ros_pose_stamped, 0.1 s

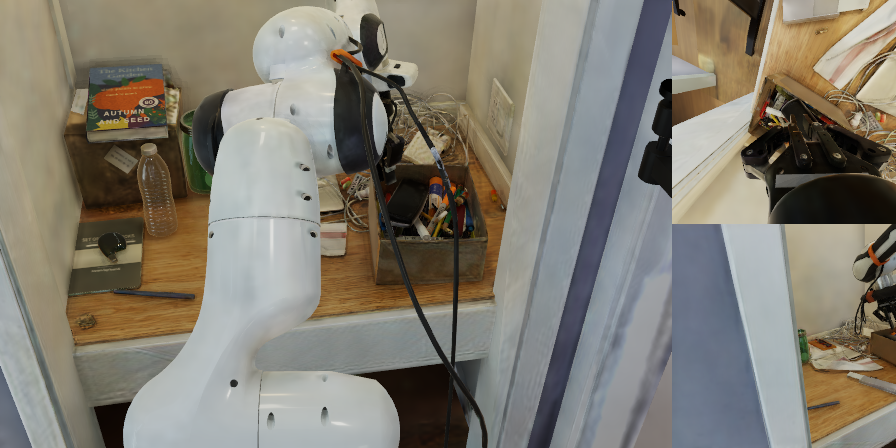R 691 -208 174, -20 -20 -96, 86 44 -27, 19. Camera -445 -40 961, 78 -5 -62, -7 -100 0
pose: {position: {x: 0.6905, y: -0.2082, z: 0.1738}, orientation: {x: -0.511, y: -0.848, z: 0.139, w: 0.035}}
gripper: {position: 0.0191}

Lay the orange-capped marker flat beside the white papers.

pose: {position: {x: 0.7068, y: -0.2433, z: 0.1616}, orientation: {x: -0.415, y: -0.896, z: 0.150, w: 0.036}}
gripper: {position: 0.0194}
